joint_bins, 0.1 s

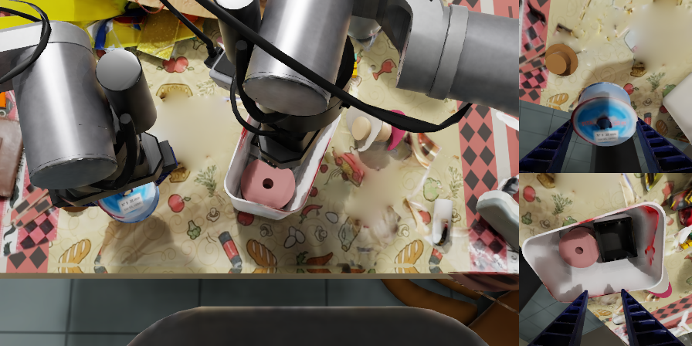R joints -92 -42 75 -96 -90 89 -71, 351 -82 145, -2 -4 -100, 83 -55 0, 41. L joints -70 58 -63 -117 80 88 -5, 300 135 114, 0 0 -100, 33 -94 0, 74. Camera 148 1 858, 23 -4 -97, -1 -100 4

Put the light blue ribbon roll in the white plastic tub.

132 119 127 120 128 126 139 103 122 123 129 130 132 133 124 81
